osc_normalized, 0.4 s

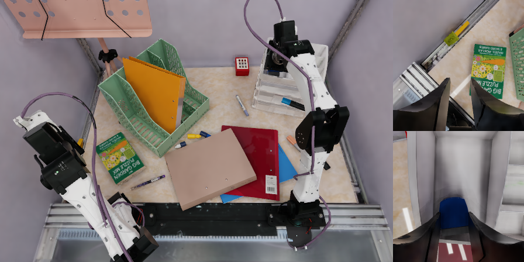R 517 -254 234, 68 -13 -72, -21 -98 -2, 41. L 139 440 287, 58 57 -58, 70 -71 0, 30. Camera -169 13 937, 50 4 -87, 1 -100 -4

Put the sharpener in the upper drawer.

[0.030, 0.004, 0.295, 0.032, -0.192, -0.001, 0.42, 0.000, 0.000, 0.000, 0.000, 0.000, 0.000, 0.36]
